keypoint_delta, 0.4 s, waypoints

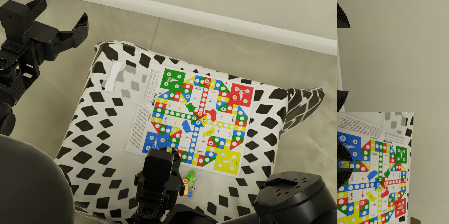R -1 917 251, 16 62 77, 98 1 -21, 10. L -219 784 554, 37 27 89, 92 0 -39, 94. Camera 967, 0 93 36, 100 0 0

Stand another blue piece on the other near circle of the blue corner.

R511523501458467517446467532
